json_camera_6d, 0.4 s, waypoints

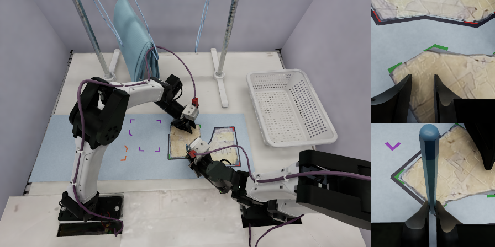R 11 122 665, -65 -44 61, 71 -64 30, 7. L 28 22 736, 76 60 25, -48 77 -41, 24. Camera 692, 3 -44 -90
{"right": {"position": [0.011, 0.122, 0.665], "rotation": [-0.257, -0.632, -0.731, 0.711, -0.636, 0.300], "gripper": 0.007}, "left": {"position": [0.028, 0.022, 0.736], "rotation": [0.442, -0.195, -0.876, -0.481, 0.773, -0.415], "gripper": 0.024}}

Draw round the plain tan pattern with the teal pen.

{"right": {"position": [0.034, 0.104, 0.687], "rotation": [-0.273, -0.682, -0.679, 0.779, -0.571, 0.260], "gripper": 0.000}, "left": {"position": [0.027, 0.023, 0.738], "rotation": [0.451, -0.194, -0.871, -0.481, 0.769, -0.420], "gripper": 0.024}}
